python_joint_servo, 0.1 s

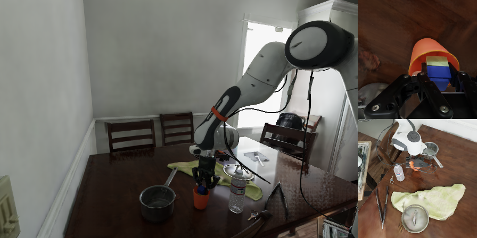R joints -9 22 1 -131 21 150 -112, 516 -61 83, 0 17 -99, -100 6 1, 32. Camera 175 567 572, 60 -77 -22, -78 -62 3
arm.servo_j([-0.161, 0.376, 0.012, -2.283, 0.370, 2.619, -1.959])
arm.gripper.move(0.032)

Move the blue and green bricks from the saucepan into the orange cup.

arm.servo_j([-0.169, 0.416, 0.025, -2.251, 0.390, 2.632, -1.971])
arm.gripper.move(0.000)
